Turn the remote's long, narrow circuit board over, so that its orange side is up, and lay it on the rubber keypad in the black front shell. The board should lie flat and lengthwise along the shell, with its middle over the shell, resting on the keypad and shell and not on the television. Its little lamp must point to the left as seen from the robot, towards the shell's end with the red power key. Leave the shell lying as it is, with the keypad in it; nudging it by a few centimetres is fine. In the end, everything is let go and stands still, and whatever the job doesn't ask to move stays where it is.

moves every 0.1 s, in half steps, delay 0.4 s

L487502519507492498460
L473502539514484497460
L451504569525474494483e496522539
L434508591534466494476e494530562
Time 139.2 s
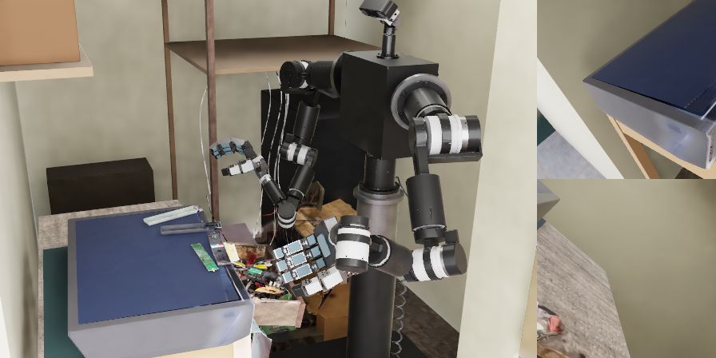C520 R456688808412536469534501406114e538687833 L514685586412533466464499593114e588672581

L424508602539462493505
L422510612542460490500
L421508611542458490500
L422510612541458492500
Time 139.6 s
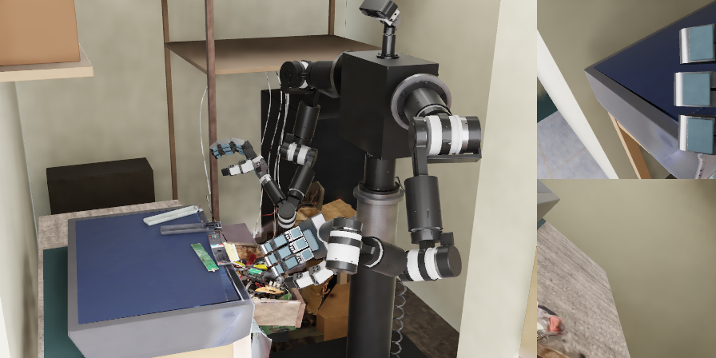C520 R456688808412536469534501406114e538687833 L507687597420543458450489586050e586675587

L422508612541458492500
L423508610542458490500
L421508609542458490500
L424510608541458487500
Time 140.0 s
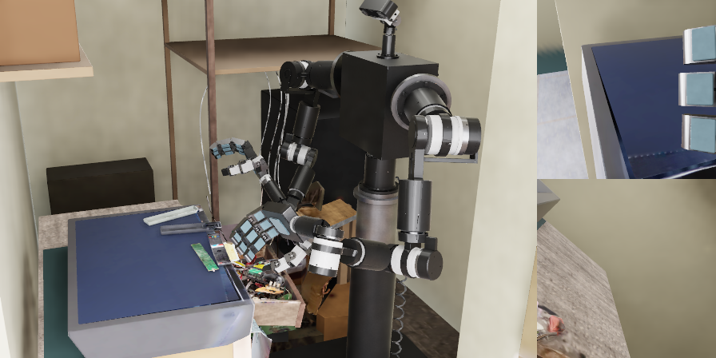C520 R456688808412536469534501406114e538687833 L491690620437562453426472561052e582682611

L424508613543458488500
L423508610542458490500
L423508610543458488500
L425510611545458489500e499442589
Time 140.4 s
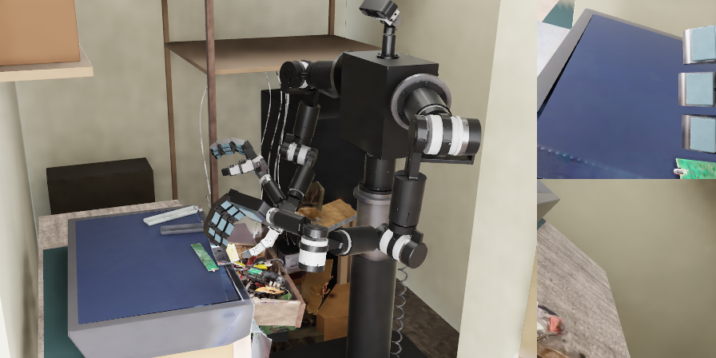C520 R456688808412536469534501406114e538687833 L474693644457580457410465525052e581681641

L426518607536466490500e496462545
L427524605529472491500
L430526598524478494500
L435526589524480494500e442468496
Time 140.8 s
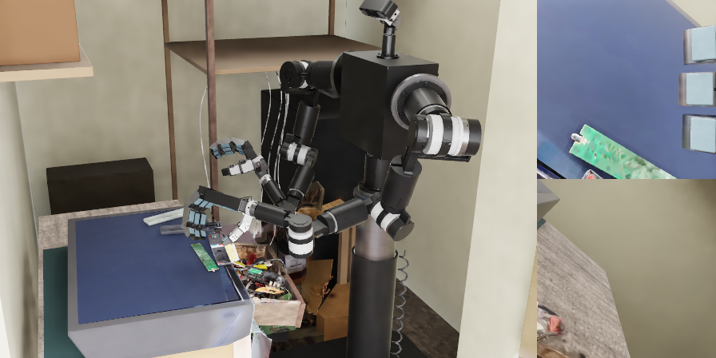C520 R456688808412536469534501406114e538687833 L458696668475593474405471486052e580669667

L455522571518488496500
L467518550515490495500
L483506523508494496500
L496498505507498498500
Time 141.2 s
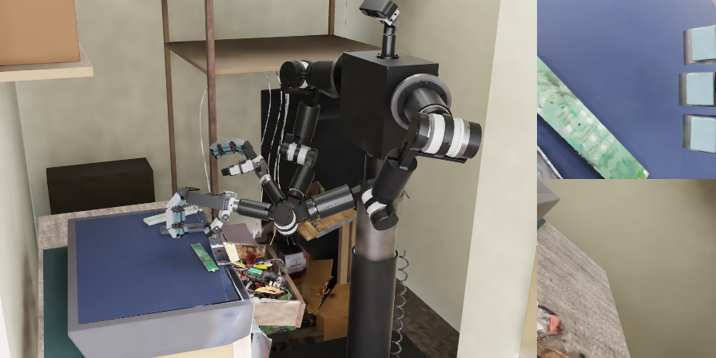C520 R456688808412536469534501406114e538687833 L443702690483598486409479465052e575662673

L499496497
hold
hold
hold
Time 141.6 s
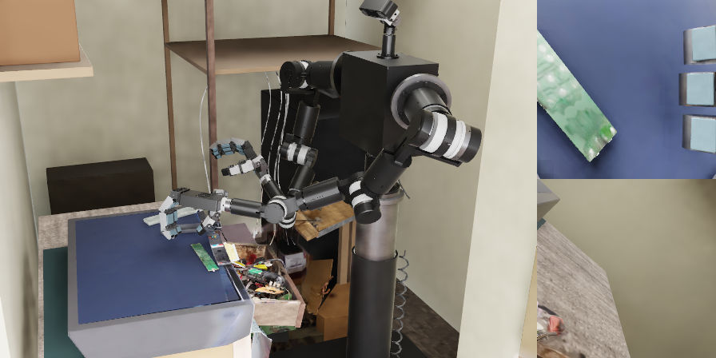C520 R456688808412536469534501406114e538687833 L437705699487599492410484459052e567657673

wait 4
L492512499
L485522499
L485522501
L484522498
L490512498
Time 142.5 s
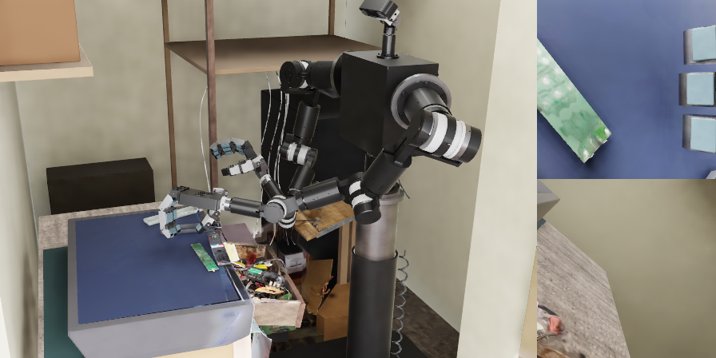C520 R456688808412536469534501406114e538687833 L437705699486599492410484459052e566657672

hold
hold
hold
hold
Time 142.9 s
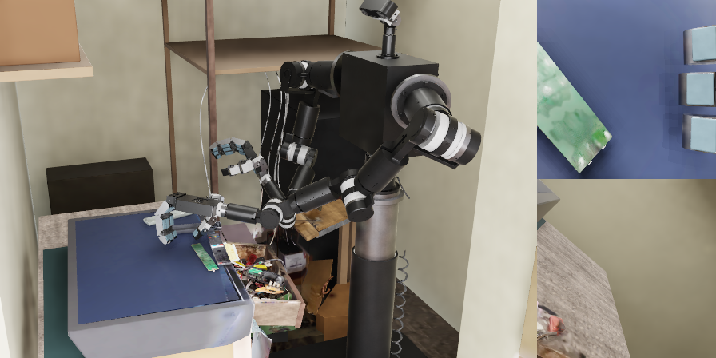C520 R456688808412536469534501406114e538687833 L434710699487599492410485459052e560654670

L493504489
L486508475500498500500
L491510479
L499512487
L506508483
L511502476
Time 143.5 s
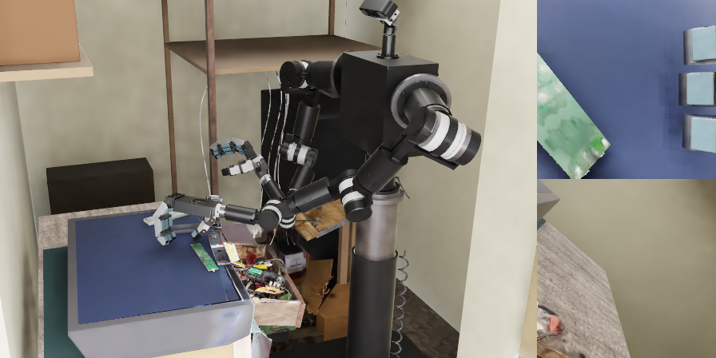C520 R456688808412536469534501406114e538687833 L433710697486599492410484459052e559654669

L518502458e541548481
L522502446e550558469
L534504431
L540506410
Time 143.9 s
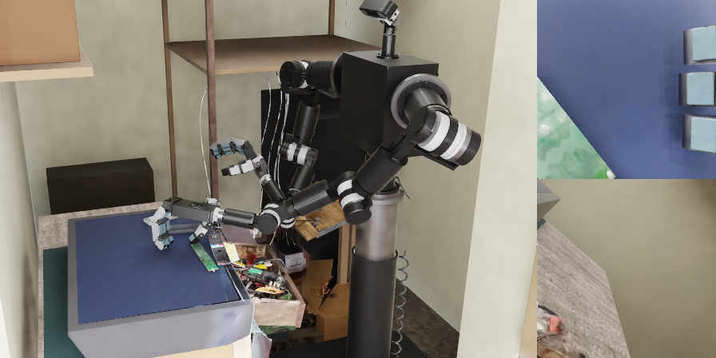C520 R456688808412536469534501406114e538687833 L432711693486599493411484457052e559656666

L541502406
L543506401
L540504402
L542506405
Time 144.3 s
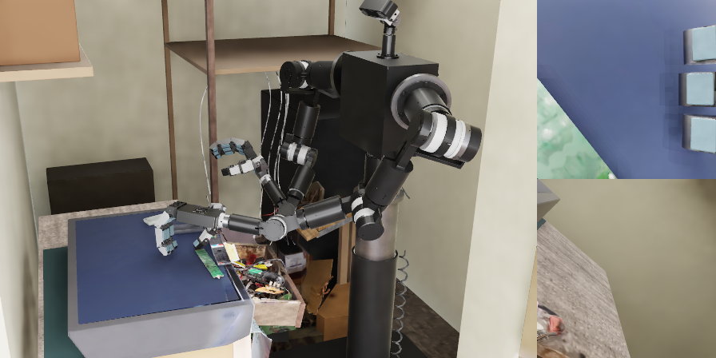C520 R456688808412536469534501406114e538687833 L438711680486599494411485457052e569668659

L540502402
L541504406
L540504410
L538502414
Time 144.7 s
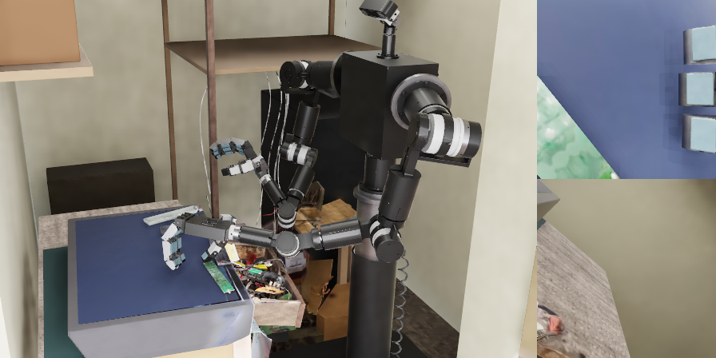C520 R456688808412536469534501406114e538687833 L446711660486599494411485457052e580679643

L528502436
L518502458
L512484474
L507468486
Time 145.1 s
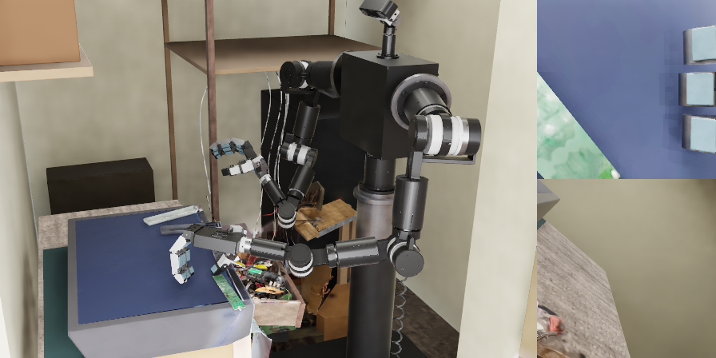C520 R456688808412536469534501406114e538687833 L455712641486599493411484458052e589684625

L529478457501500496500
L551490425504500495500
L562506408503500492500e556488425
L566512403505500493500
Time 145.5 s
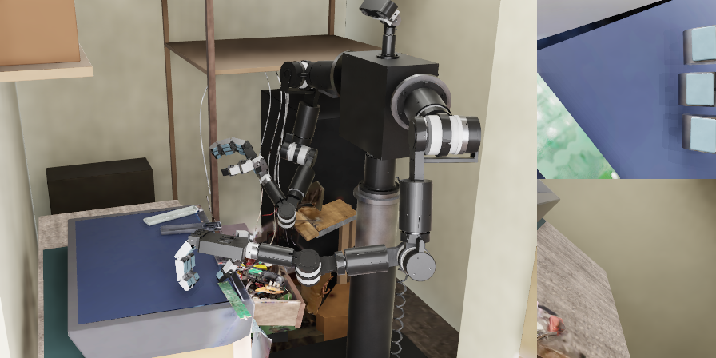C520 R456688808412536469534501406114e538687833 L459710632487599493411485457052e594684615

L561514405502500494500
L559516415503500492500
L541508441
L530508460501500496500
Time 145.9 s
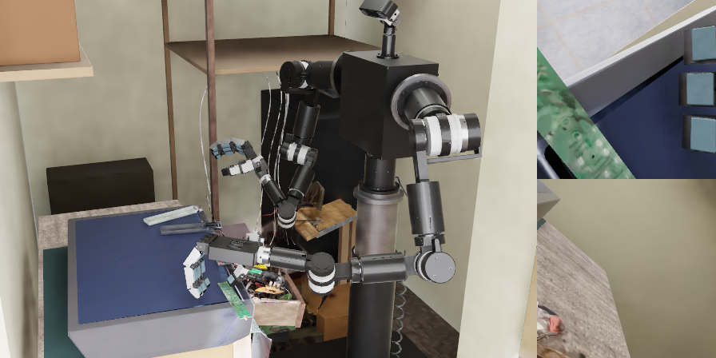C520 R456688808412536469534501406114e538687833 L469708617491600497410490457052e602682601

L515504482
L505502498e502504507
Le500506511
hold
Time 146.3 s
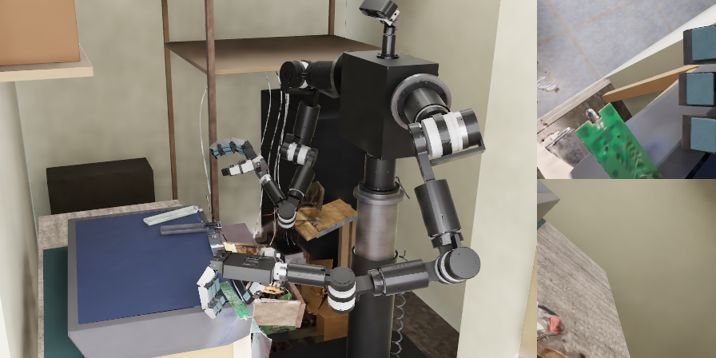C520 R456688808412536469534501406114e538687833 L480710601494600498410494457052e611679590

hold
hold
L505508491502502501500
L509516482501506503500
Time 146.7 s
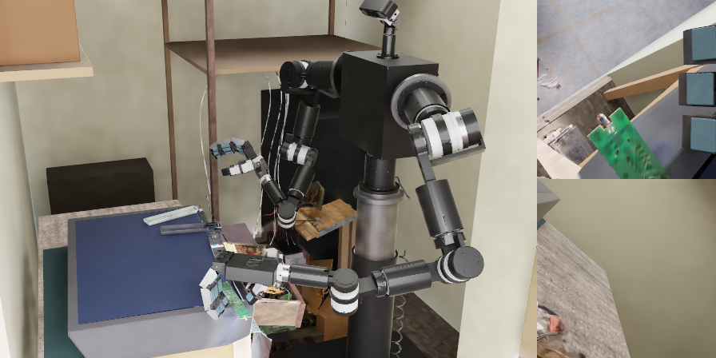C520 R456688808412536469534501406114e538687833 L481710600495600499410495457052e612679590

L506520489
L503524499
L500520500
L500516500
L500508500e496508518
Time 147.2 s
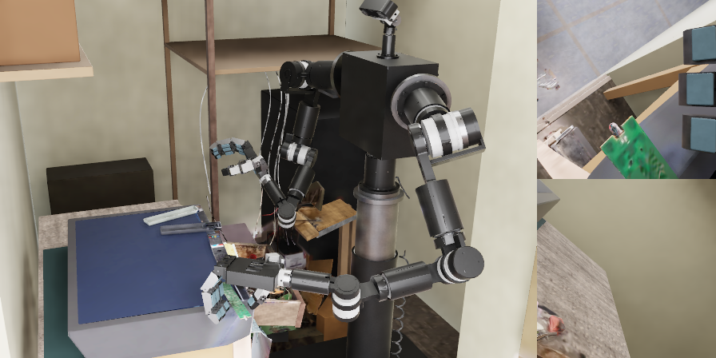C520 R456688808412536469534501406114e538687833 L482712598494600499409494459052e611679590

Le497506514
hold
hold
hold
